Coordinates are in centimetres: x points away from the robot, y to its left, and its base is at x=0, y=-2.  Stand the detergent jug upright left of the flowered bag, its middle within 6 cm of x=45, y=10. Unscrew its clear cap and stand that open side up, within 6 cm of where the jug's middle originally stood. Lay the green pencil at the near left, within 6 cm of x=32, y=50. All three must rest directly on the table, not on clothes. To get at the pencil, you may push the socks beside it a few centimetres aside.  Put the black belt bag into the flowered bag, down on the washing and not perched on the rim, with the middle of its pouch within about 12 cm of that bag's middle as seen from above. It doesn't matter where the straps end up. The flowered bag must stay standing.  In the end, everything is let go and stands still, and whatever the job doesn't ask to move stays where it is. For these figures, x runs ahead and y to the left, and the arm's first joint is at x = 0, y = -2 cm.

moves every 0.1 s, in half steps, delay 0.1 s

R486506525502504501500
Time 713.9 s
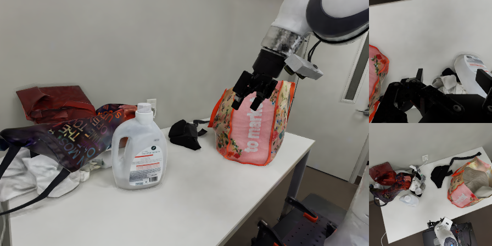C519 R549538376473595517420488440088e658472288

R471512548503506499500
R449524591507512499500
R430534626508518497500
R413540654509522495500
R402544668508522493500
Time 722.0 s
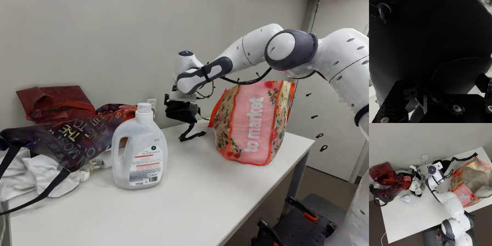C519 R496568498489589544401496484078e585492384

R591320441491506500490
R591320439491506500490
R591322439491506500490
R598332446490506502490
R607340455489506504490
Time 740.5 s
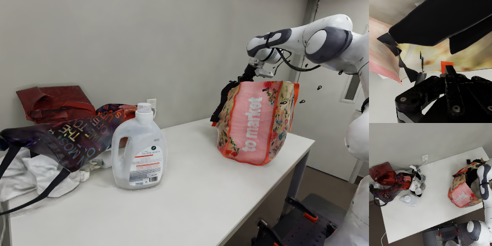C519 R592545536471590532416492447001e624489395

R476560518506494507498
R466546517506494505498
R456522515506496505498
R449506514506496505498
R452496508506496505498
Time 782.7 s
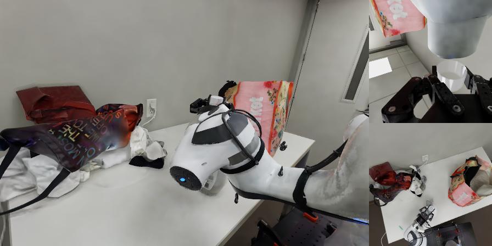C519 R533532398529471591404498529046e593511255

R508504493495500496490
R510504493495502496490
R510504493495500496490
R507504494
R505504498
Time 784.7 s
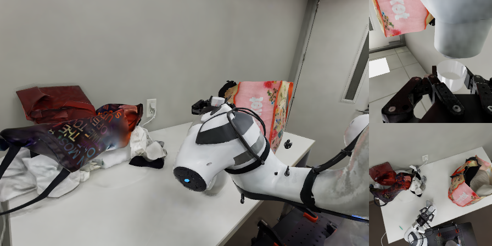C519 R535532397528473592404501529046e595510255

hold
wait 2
R478494499500502496490
R455490497497502492490
R443494495489506473490
R438500495481510456490
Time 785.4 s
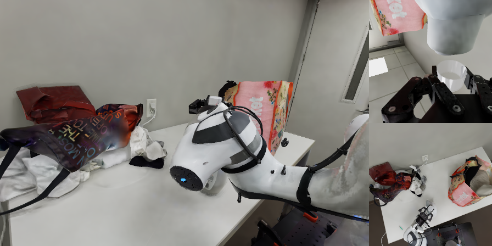C519 R531531397527473593404504529046e593509256

R443510495473514435490
R448522493466518422490
R451530492461520413490
R451536491456520409490
R449542492455518408490e475426553
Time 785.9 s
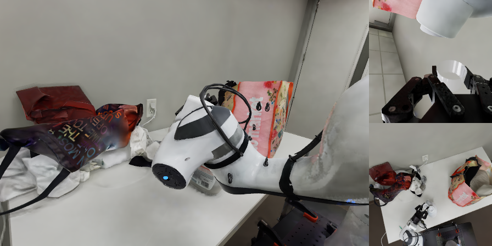C519 R519533397522477595418548531046e588504261

R447548491455516408490e474432556
R444556492455514406490
R442562491456510405490
R441570490456508405490
R439572489455506406490
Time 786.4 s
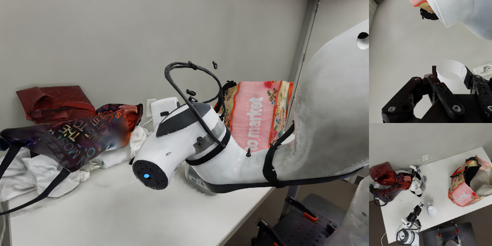C519 R507543396519490598470594515046e581494270

R437576488454504405490
R435578487454502405490
R436582486454500405490e452484561
R434584485453500407490e448496560
R435592483453498407490
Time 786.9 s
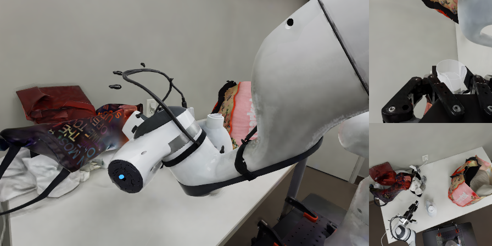C519 R496555396517504598524597492046e573491280

R434600480453498407490
R434606480453496407490
R436608481453496407490
R434616480453492407490
R433626482455488408490
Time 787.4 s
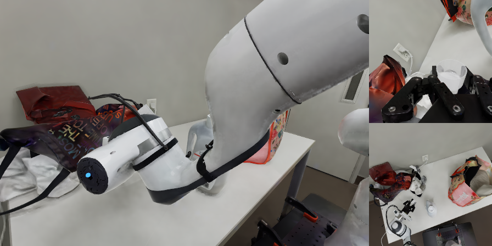C519 R482575396520522595578555470046e562495293

R433642482457482413490e433588544
R436656481459478417490e436600538
R448650480466480436490
R457644480471482453490
R471622482480490473490
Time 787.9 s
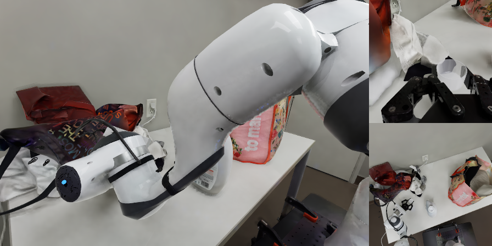C519 R472597395522535591596507474046e552505302

R482602483484494486490
R489578482488498492490
R491562481491498496490
R492544479493500497490e493532490
R494534480494500499490e497526488
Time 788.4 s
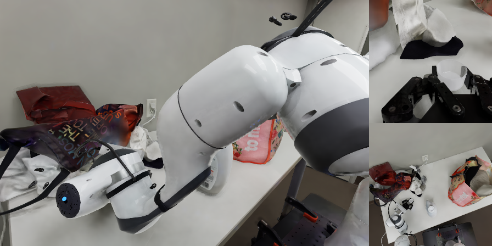C519 R470608396522538590597501476046e548512305

R496528480
R497522483
R497520483
R498520481
R499516484
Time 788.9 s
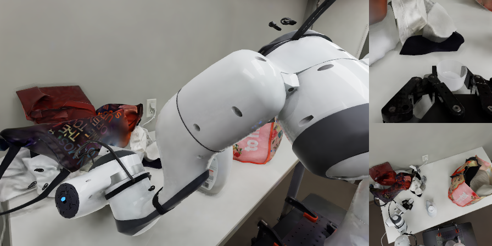C519 R470610395523540589597500475046e548513305

R499512488
R500506496
hold
hold
R500498504
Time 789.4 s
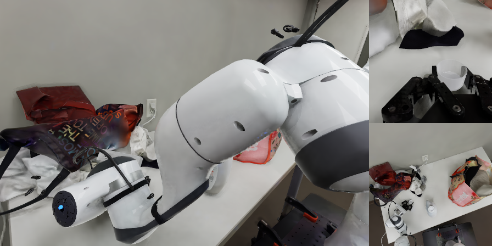C519 R470612393522540589597500476045e548515303

R499498502
hold
hold
hold
R503502499498500499526
R503502499498500499526
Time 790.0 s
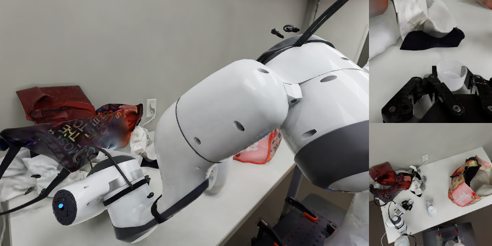C519 R469612393522540589597500476045e548515303

R503502499498500499526
R503502499498500499520
R501502498498500499511
hold
hold
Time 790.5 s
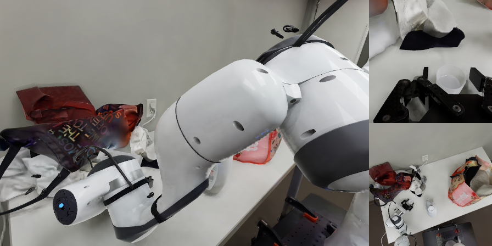C519 R470612393522540589597499476072e548515303

hold
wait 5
R497480479
R492464456
R487434434
R487406419
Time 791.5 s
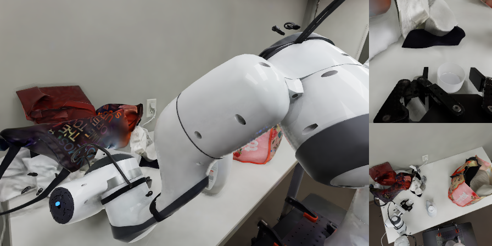C519 R468609390521542588597499477072e549512302

R492376423
R497358435
R505360456e540436466
R510368474e538444471
R516404485
